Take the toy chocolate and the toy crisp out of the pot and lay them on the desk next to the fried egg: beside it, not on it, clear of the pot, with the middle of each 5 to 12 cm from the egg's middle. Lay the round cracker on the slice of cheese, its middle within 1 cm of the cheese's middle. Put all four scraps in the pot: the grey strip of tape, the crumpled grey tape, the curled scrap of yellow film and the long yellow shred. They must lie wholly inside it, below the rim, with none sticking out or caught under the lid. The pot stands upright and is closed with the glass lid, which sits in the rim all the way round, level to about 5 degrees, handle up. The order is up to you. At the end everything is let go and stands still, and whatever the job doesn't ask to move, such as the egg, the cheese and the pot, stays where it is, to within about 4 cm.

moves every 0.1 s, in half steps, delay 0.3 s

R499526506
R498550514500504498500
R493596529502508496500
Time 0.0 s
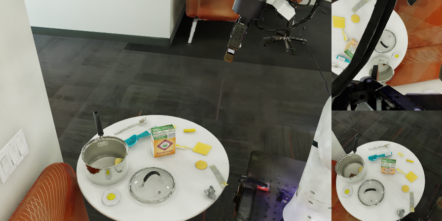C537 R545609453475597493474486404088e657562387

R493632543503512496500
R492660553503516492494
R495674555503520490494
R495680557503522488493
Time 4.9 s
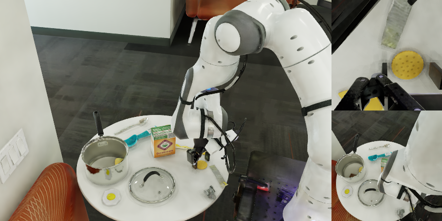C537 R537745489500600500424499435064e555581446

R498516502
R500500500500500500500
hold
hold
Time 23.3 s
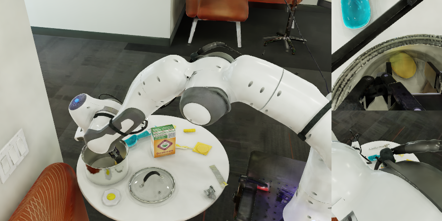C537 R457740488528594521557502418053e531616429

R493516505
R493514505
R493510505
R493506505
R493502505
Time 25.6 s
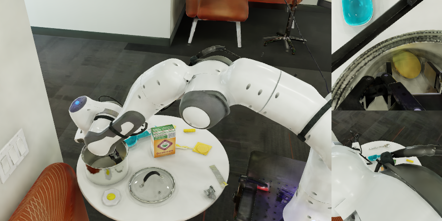C537 R456742489527594522557502418053e531619430

R500510498
R500512500
R498516500
R498516500
R496518502
R492518503
R500500500500500500500
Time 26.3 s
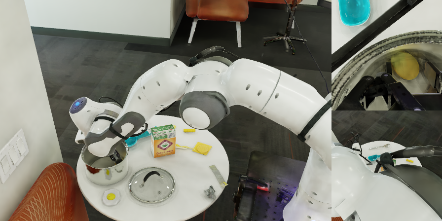C537 R457743488528594521557502418053e531619430

hold
hold
hold
hold
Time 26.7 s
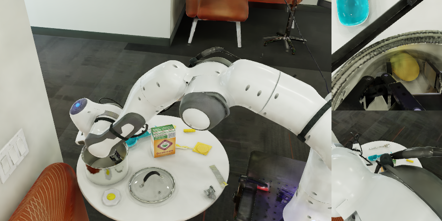C537 R457744488528594521557501418053e531620430

hold
R500500500500500500460
R500500500500500500460
R500500500500500500460
R500504502500500500460
R500504502500500500460
R500504502500500500460
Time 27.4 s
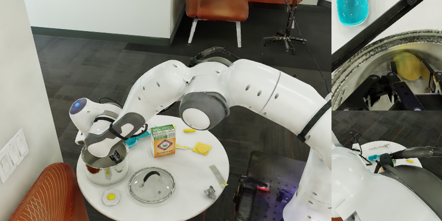C537 R457744488529593521557501418041e531620430

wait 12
R491478495
R482454488
R467408474
R453364459
R459334428500516500490
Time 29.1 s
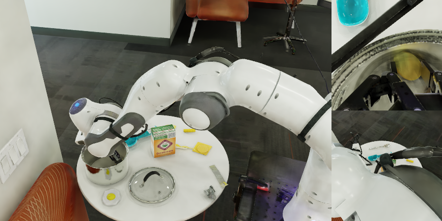C537 R457743488529593521557501418041e531619429

R470322401498532500490
R506344368500554500490
R538372348500570500490
R570408334500578498490
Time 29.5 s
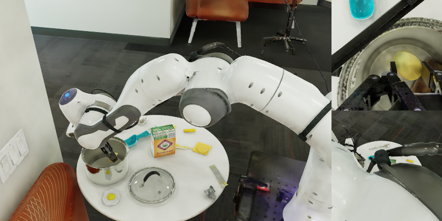C537 R450729484529593521555502417041e531614427

R594428331500582496490
R603454340502578496490
R607472352502570496490
R596512379502556498490
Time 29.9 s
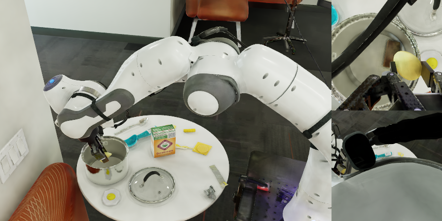C537 R450714463533594510526501403041e532601420

R581550405504546502490
R565580438504530503490
R550596462504520503490
R533592476502512504490
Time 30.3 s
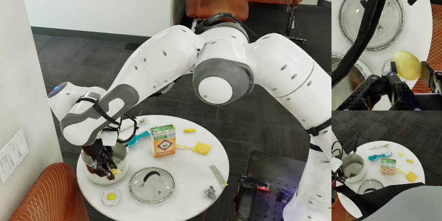C537 R461714443537593498494500400041e534590414

R520588481502508504490
R510572483502506504490
R504560483
R498540484
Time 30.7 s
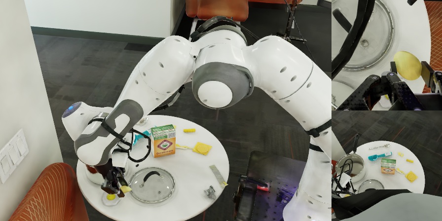C537 R469729439537593496485501401041e533592412

R492526485
R488510485
R486500486
R486494486
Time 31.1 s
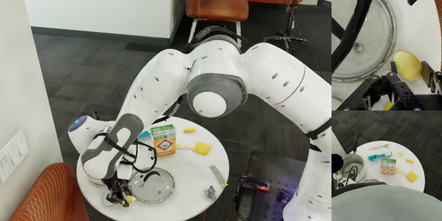C537 R471740438537593496484502401041e531597412

R486492488
R491492489
R497492494
R502492498
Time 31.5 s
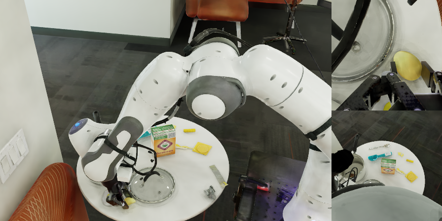C537 R471741438536593496484502401041e531598412

R504492500
R504490502
R506492501
R506494499
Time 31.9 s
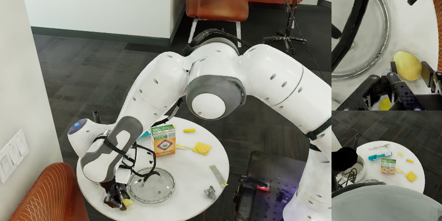C537 R469741436535594495482502402041e531598413

R508496499
R508498499
R508498501
R504500502
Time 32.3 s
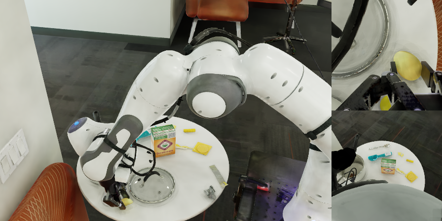C537 R469740436534594495482501402041e531598413

hold
hold
hold
R498506500
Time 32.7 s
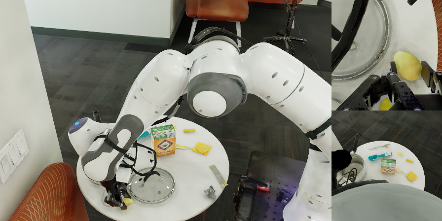C537 R470740436535594495482502402041e531597413

R498514500
R498520500
R498526500
R496524500
R494524501
R494522503500498500518
R492520503500498500518
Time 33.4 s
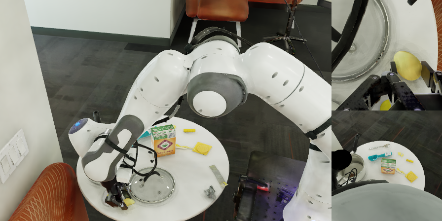C537 R470740436535593495482502402041e531597413

R492518503500498500518
R492518503500500500512
R490518503
R490514503
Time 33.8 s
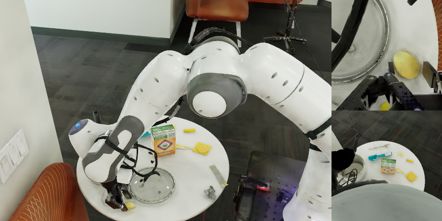C537 R471741436536593495483502402052e531598413

R490508503
R492504501
R496500500
hold
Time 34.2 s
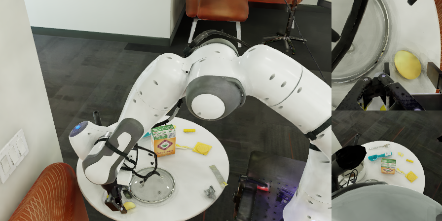C537 R470743436536593496483502402059e531599413

R502496498
R504496498
R504496498
R504496498
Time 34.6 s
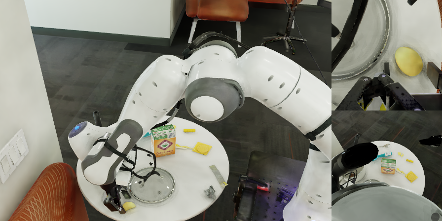C537 R470744437535593496483502402059e530600413

R504496498
R504496498
R504496498
R504496498
R504496498
R504496498
R504496498
R504496498
R502496498
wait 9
R502476500
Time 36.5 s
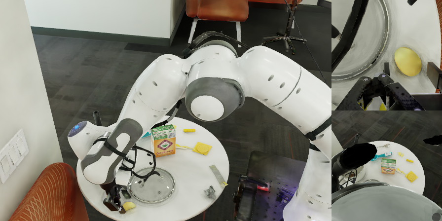C537 R469743436536593495482502402059e531599413

R502450500
R502402500
R502364502
R503342510500500502500
R504336518
R498362547500502504500
R491392574498504504500
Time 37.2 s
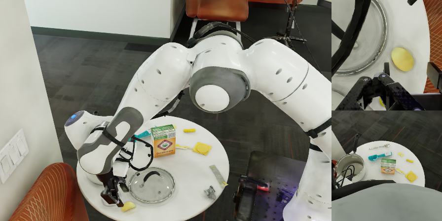C537 R468731436535593494482501402059e533592413

R476446614497506506500
R459488644495508507500
R444520654493508509500
R432542653493508509500
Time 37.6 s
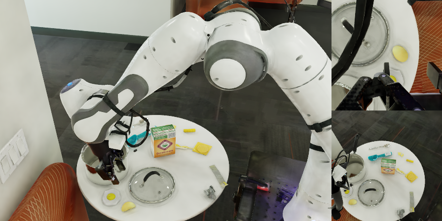C537 R466709441533594492478499402059e540581415

R430552635493506507500
R428554620495502505500
R433550595
R437544578498498504500
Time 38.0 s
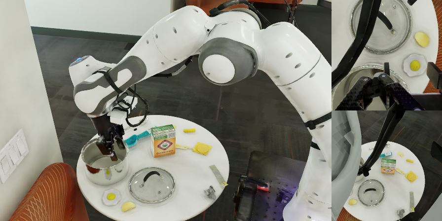C537 R462706462528595486471494404059e540586424

R450548548
R461550525
R471544512502494502500
R478534505502494502500
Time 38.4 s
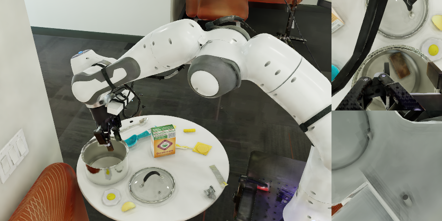C537 R457710476526595483468491406059e536599432

R480524504502494502500
R483518506
R485516508
R487516508
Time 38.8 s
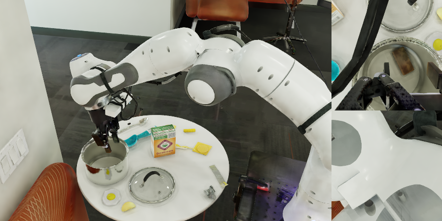C537 R455714477525595482468491406059e535605434

R489516505
R491512505
R493504505
R497498504
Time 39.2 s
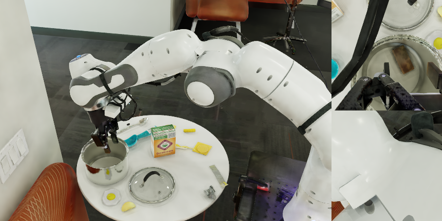C537 R454715477525595483469491405059e535607434

R498494504
R502494504
R504496503
R504500503
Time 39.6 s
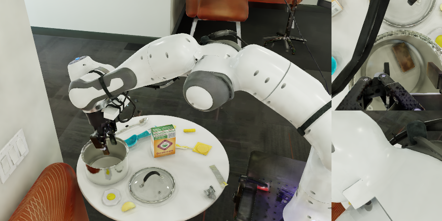C537 R452716478525595483470491405059e534609434

R504500502
hold
hold
hold
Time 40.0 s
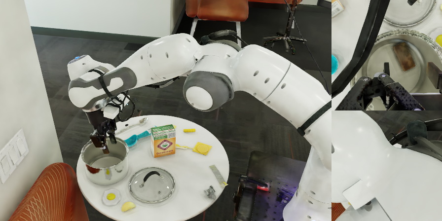C537 R452716478525596484470491405059e534609434

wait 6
R501522494495500513482
R499544488491498525482
R493568479483496546460
R494576470475496561468
R500568466477496555462
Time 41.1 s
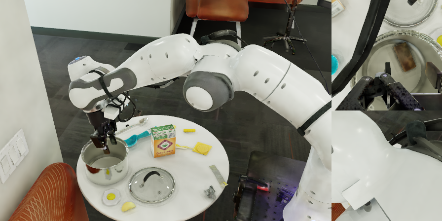C537 R452718478523596484471491405051e535609435

R506554467479498543472
R504534467487500528483
R494522468494500519492
R489512473497502512500
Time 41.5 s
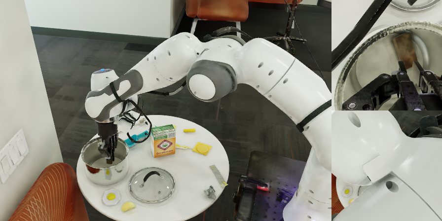C537 R451733477501597475479476405013e537606438

R485508478499502508500
R486502486499502508500
R485498492499502508500
R485496496499502508500
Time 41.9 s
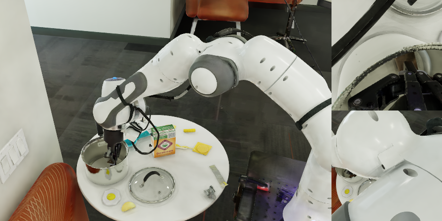C537 R453738474495596472481471406000e539606441

R485496496499504508500
R485496496499504508500
R485496496499504508500
R489496495499502506500
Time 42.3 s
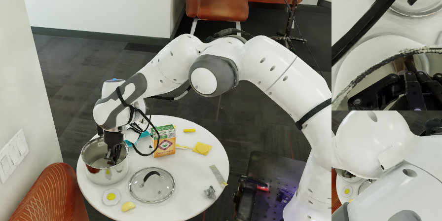C537 R453739473495596472482471406000e539606441

R494496497
R498496500
R500496500
R502496500
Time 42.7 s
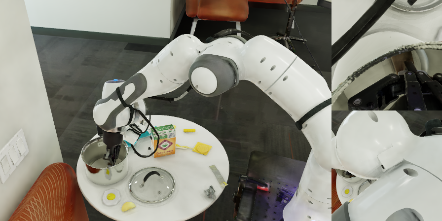C537 R451739472492596472481471406000e539606441

R502496500
R502496498
R502496498
R502496500
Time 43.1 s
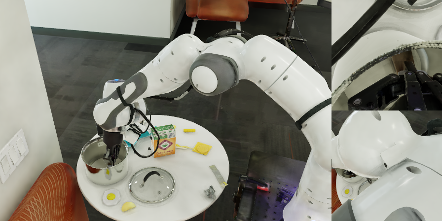C537 R451739472491595471481470406000e539606442

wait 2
R502502500
R500508500
R500512500
R500514500
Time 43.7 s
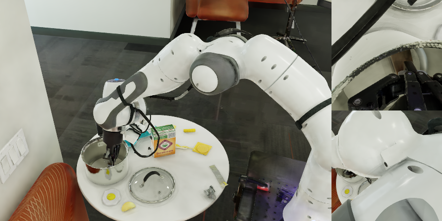C537 R451738472491595471481470406000e539605441

R498518500
R496520500
R494522501
R494526501
R492528501
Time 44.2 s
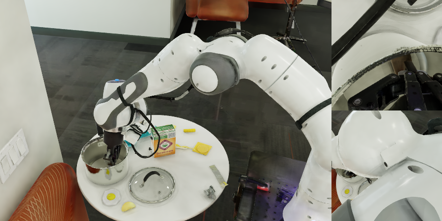C537 R452739472491595471481470407000e539605441

R492530501
R490532501
R488532501
R488530503
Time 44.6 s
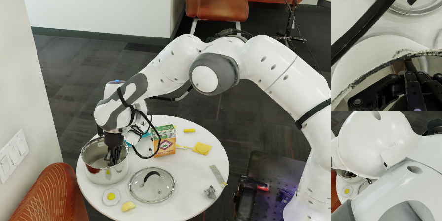C537 R452740471492595471481470407000e539606442

R486532504
R486532504
R486530504
R486530504
